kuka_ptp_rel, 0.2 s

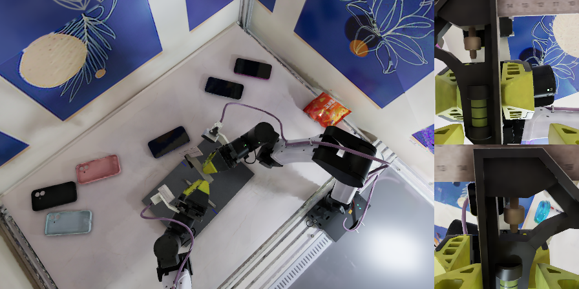R joints 20 108 45 76 -63 84, 339 -25 220, 12 99 11, 32 7 -95, 28. L joints -29 94 35 66 40 -73, 314 6 233, 36 -93 8, -35 -5 93, 49. Camera 195 58 999, 22 -20 -96, -66 -75 0

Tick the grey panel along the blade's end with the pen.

R: PTP_REL {A1 -0.09, A2 -0.04, A3 0.00, A4 -0.03, A5 -0.03, A6 0.01}
R: GRIP(0.0)
L: PTP_REL {A1 -0.48, A2 0.56, A3 0.59, A4 0.02, A5 -0.27, A6 -0.04}
L: GRIP(49.6)
